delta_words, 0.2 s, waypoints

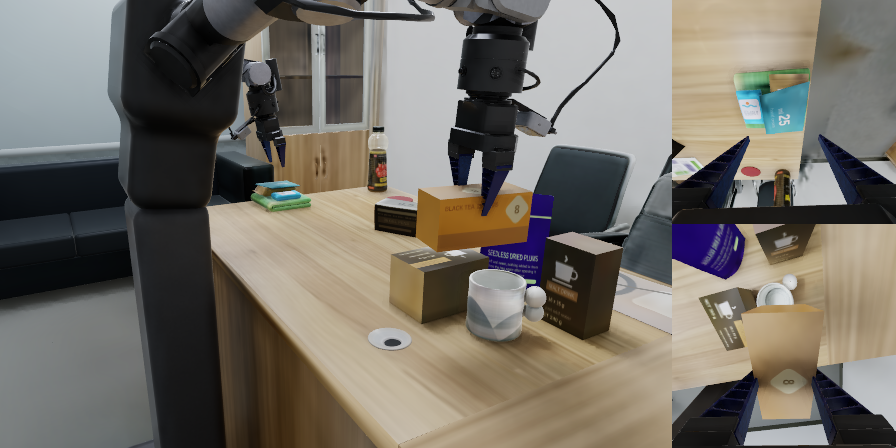R 203 194 732, 0 100 1, 30 1 -95, 64. L -194 291 1626, 13 99 6, -48 1 88, 103. Camera 427, 0 29 96, 100 0 0

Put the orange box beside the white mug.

R right 12 up 6 near 49 tipnear 1 cw 3 close 17 L right 0 open 1
